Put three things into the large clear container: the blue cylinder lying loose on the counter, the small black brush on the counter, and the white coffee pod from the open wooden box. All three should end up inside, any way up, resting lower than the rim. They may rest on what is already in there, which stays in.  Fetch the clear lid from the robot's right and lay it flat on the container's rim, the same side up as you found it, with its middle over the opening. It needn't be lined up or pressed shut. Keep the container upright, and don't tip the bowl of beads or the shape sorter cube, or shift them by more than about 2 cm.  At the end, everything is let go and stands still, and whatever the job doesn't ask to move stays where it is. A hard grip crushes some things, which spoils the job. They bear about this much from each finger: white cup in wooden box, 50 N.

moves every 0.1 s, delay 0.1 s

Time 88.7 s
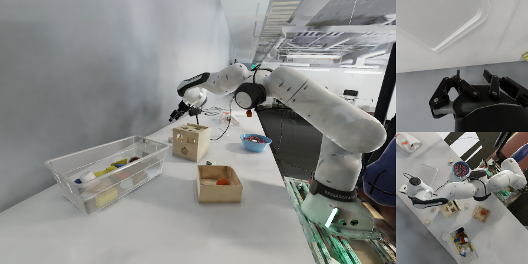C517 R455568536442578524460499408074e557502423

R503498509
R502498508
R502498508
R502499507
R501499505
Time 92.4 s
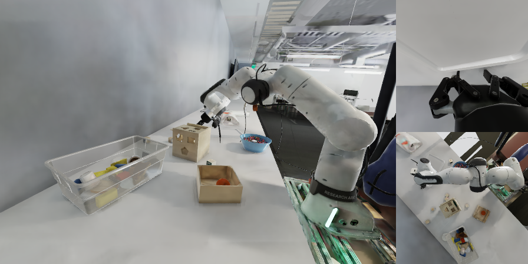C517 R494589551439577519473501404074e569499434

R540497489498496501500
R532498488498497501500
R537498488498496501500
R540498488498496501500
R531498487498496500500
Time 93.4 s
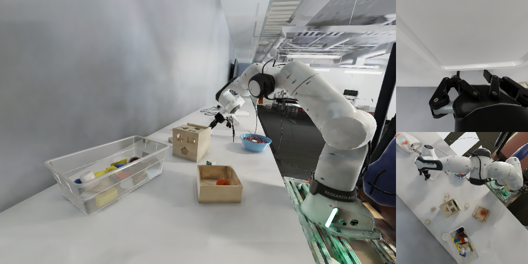C517 R518588555436576513481501402074e578493438

R534499486498496499500
R540500487498496498500
R543500486498495498500
R534500485498496498500
R539499485498496498500
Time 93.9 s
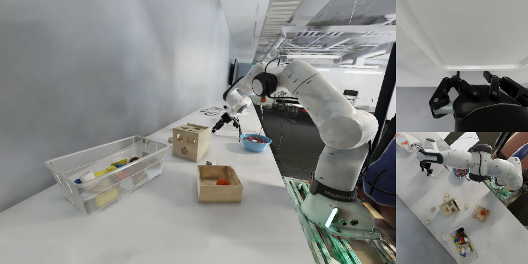C517 R530588556435575510486501401074e583492441

R543500485498496498500
R534500484498496498500
R539500485498496498500
R542500485498495498500
R533500484498496498500
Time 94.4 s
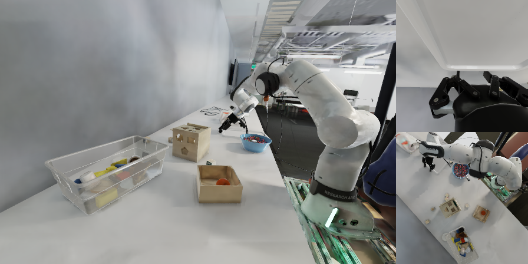C517 R543588557434575507490501400074e588491443

R537499485498498498500
R540499485498501498500
R545499485498502498500
R549499485497503498500
R537499484497502498500
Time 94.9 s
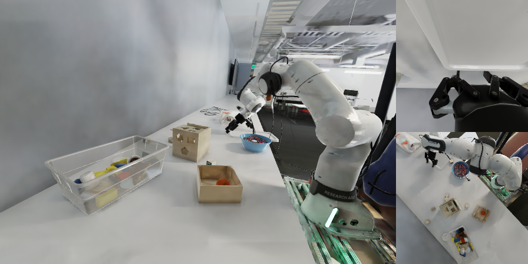C517 R557588558435576507490501400074e592490444

R522499483498501499500
R509499482
R501499481
R499491482
R500484483
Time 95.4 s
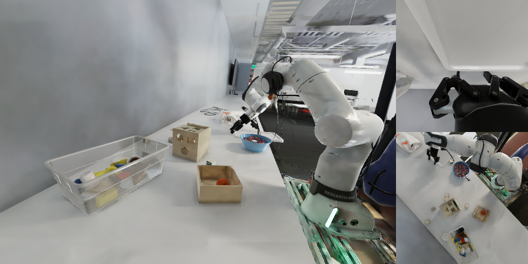C517 R564588558435575508489501401074e595488444

R500469484
R502459485497500498500
R503452485496501498500
R504450486496502499500
R504465486496502499500
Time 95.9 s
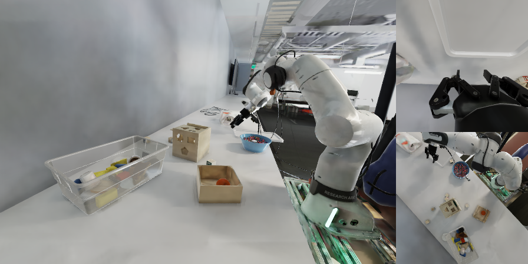C517 R563576558435576508491502400074e596483441

R504483486496502499500
R504498486496502498500
R503507486496502498500
R503508487496502498500
R503506488496502498500
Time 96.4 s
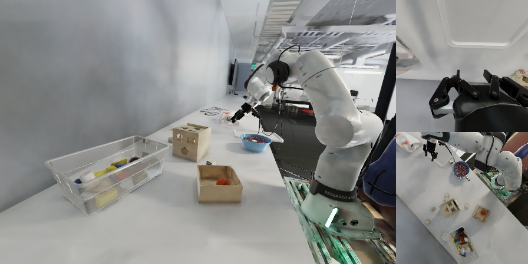C517 R563568557435575507491502400074e597479439

R503503491497502498500
R502500494
R501497497
R501497500
R501499501
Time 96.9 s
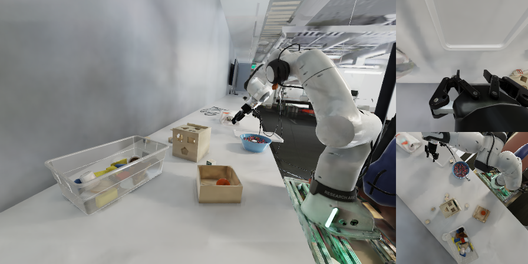C517 R564569554436577506490499401074e596478438

R501501502
R500502502
R499502502
R499502502
R499501502
